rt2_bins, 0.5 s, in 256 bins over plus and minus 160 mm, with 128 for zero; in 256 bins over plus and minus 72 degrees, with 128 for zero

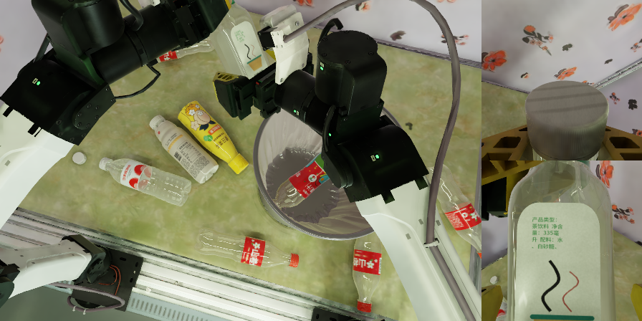R 388 56 356, 47 80 -36, 81 -56 -17, 92. L 435 111 418, 81 -56 -17, -25 -60 76, 33. Camera 135 0 773, 24 6 -97, 26 -97 1

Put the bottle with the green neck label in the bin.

0 128 128 128 128 128 128 190 128 128 128 128 128 128 217
